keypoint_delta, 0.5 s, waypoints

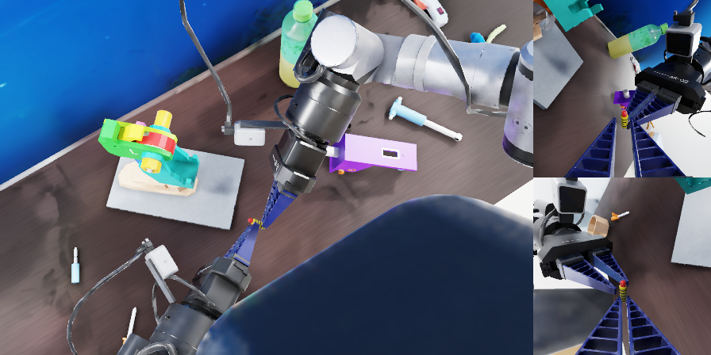R -2 773 166, -48 51 -71, -11 77 63, 8. L -24 770 152, 40 25 88, 42 -91 7, 20. Camera 878, 0 96 29, 100 0 0

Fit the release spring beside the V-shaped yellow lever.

R500500500499506505501493495 L502500505492518498509482501
